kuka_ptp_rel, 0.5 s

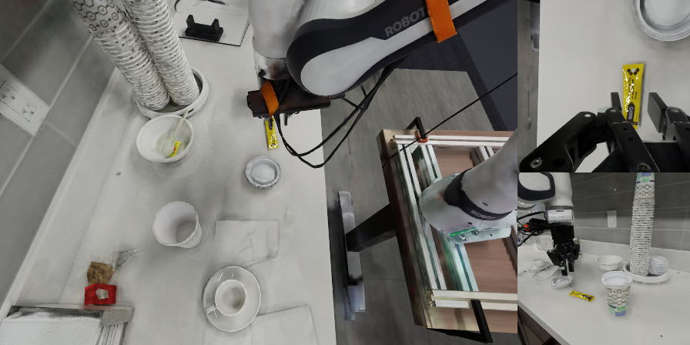R joints -12 0 -4 -133 -6 130 69, 474 -147 110, -6 -4 -100, 99 16 -7, 32. Camera 496 238 584, 3 -45 -89, -100 -6 -1

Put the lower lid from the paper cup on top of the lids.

PTP_REL {A1 -5.01, A2 1.90, A3 -4.96, A4 9.11, A5 3.64, A6 -5.99, A7 23.00}
GRIP(31.9)
